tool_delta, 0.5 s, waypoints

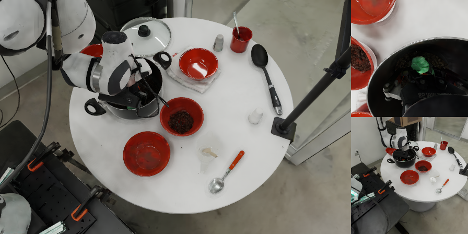R -173 846 487, 0 100 -7, -96 2 27, 52. Camera 871, -1 89 45, 100 1 0

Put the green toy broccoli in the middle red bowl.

R501506388500500500459
